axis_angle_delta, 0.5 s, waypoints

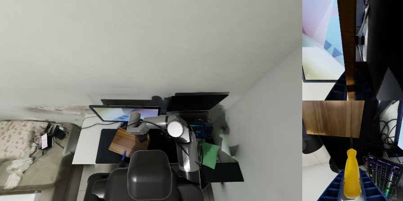R 303 -17 265, -6 -25 -97, 97 -24 1, 27. L 220 181 74, 99 -17 0, 0 0 -100, 11. Camera 76 -38 1239, 48 -1 -87, -2 -100 0

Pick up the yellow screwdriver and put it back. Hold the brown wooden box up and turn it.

right position: 0.1 0.0 -0.4; rotation: -0.73 0.62 0.29 0.2; gripper: 0.0
left position: 0.1 0.4 -0.3; rotation: -0.40 0.87 0.30 0.5; gripper: 0.0
